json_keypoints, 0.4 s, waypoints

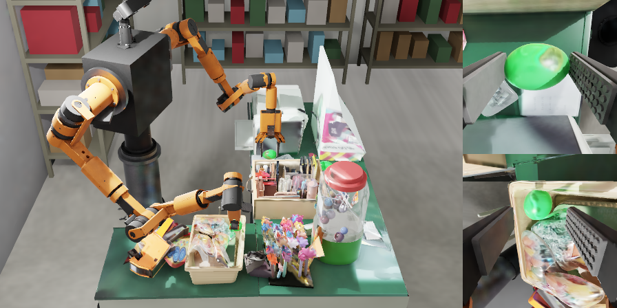R 470 -210 137, -14 45 -88, 25 -85 -47, 49. L 442 282 77, 5 -13 -99, -94 -34 0, 56. Camera 918 -1473 1317, -28 77 -56, 94 34 0
{"right": {"points": [485.9, -264.2, 243.0, 461.1, -180.7, 153.5, 478.2, -239.1, 120.9]}, "left": {"points": [435.6, 297.1, 195.4, 405.9, 268.7, 76.4, 477.7, 294.9, 76.7]}}

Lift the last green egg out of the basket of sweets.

{"right": {"points": [486.5, -265.0, 244.3, 462.0, -180.3, 155.5, 479.4, -240.3, 121.8]}, "left": {"points": [435.2, 297.8, 187.0, 411.2, 271.2, 67.8, 473.0, 293.9, 68.5]}}
